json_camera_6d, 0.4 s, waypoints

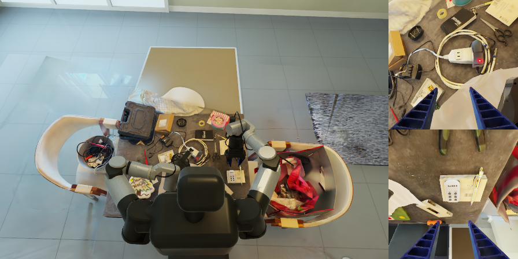R 250 222 1323, 2 79 61, 100 -3 0, 47. L -62 181 1310, 20 -22 95, 80 60 -3, 54. Camera 1401, -1 -47 -88
{"right": {"position": [0.250, 0.222, 1.323], "rotation": [-0.019, -0.606, 0.795, 1.000, -0.027, 0.003], "gripper": 0.047}, "left": {"position": [-0.062, 0.181, 1.310], "rotation": [0.568, -0.766, -0.301, 0.798, 0.603, -0.027], "gripper": 0.054}}

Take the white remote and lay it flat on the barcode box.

{"done": true}
